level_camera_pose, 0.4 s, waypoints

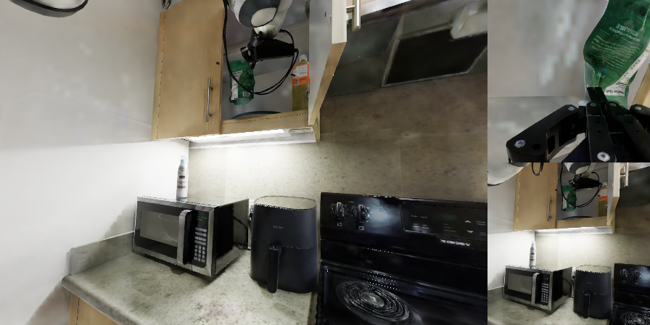R 21 -463 683, -20 10 98, -93 29 -22, 4. Camera 399, 0 -8 100, 100 -3 0
R505384421480510598407529478004

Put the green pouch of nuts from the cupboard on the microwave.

R491391399481511597407531478000
